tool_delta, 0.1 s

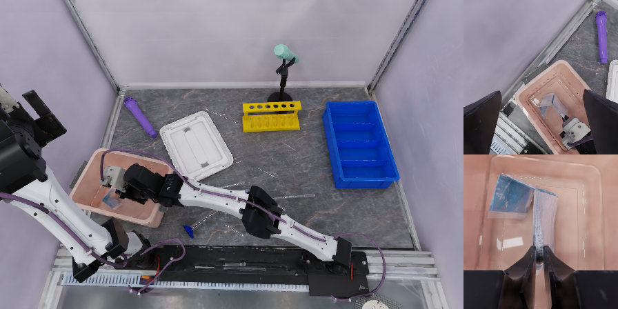R -369 857 353, -83 51 23, 20 -11 97, 9. L -464 502 350, -54 49 69, 79 0 62, 85. Camera 967, -3 87 50, 100 4 0

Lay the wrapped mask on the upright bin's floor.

R472494514501493500491 L500500500500500500500
